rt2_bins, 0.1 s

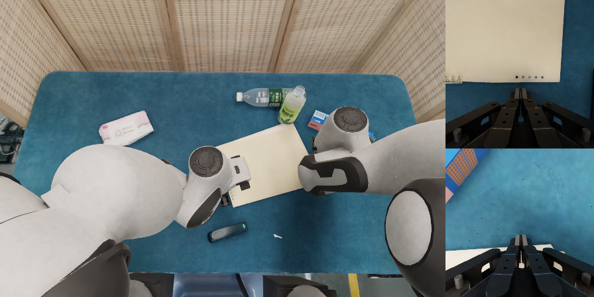R 446 -317 33, 4 -14 -99, -95 -31 0, 1. L 338 -2 33, 4 -11 -99, -95 -31 0, 1. Camera 153 6 883, 36 -1 -93, 3 -100 2

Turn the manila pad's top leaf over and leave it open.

0 128 128 127 128 128 128 253 129 128 127 128 128 126 255
